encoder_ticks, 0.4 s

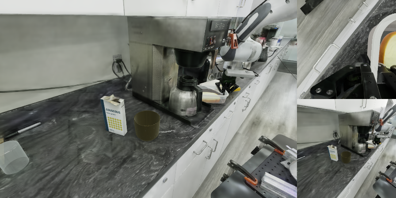R joints -15 14 -6 -133 12 141 6, 468 -156 23, -6 14 -99, 61 79 8, 6. Camera 53 634 438, 75 -46 -48, -53 -85 -1
1881,2208,1982,530,2183,3652,2121,6

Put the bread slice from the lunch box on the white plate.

1863,2278,1999,637,2128,3587,1956,0
